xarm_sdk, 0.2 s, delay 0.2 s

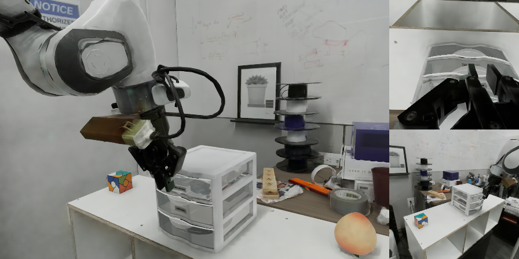R 573 -10 155, 25 2 -97, -8 100 0, 20. Camera 219 -393 357, 75 63 -18, 64 -77 -5
arm.set_servo_cartesian([573.2, -9.6, 155.0, -180.0, 14.3, -175.3])
arm.set_gripper_position(198)

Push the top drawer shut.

arm.set_servo_cartesian([508.4, -15.4, 194.2, -179.9, 14.8, -175.3])
arm.set_gripper_position(581)
